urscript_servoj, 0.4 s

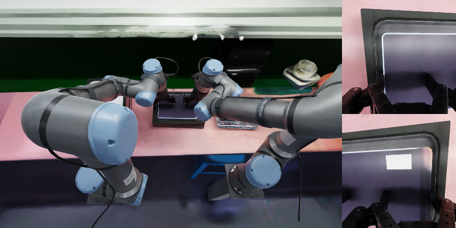R joints -48 -94 -130 -39 97 44, 389 -107 83, 0 17 -99, -3 -99 -17, 71. L joints -104 -97 -125 -46 81 -13, 395 48 81, -1 -16 -99, -3 -99 16, 71. Camera -135 44 943, 48 -3 -87, -3 -100 2
servoj([-0.8309, -1.6352, -2.2750, -0.6830, 1.6916, 0.7721]) # right
rq_move(48) # right
servoj([-1.8211, -1.6981, -2.1743, -0.8062, 1.4153, -0.2348]) # left
rq_move(48) # left

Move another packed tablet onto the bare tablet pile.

servoj([-0.8836, -1.5365, -2.2719, -0.7801, 1.7031, 0.7184]) # right
rq_move(51) # right
servoj([-1.8925, -1.6819, -2.0992, -0.8807, 1.4134, -0.3040]) # left
rq_move(51) # left
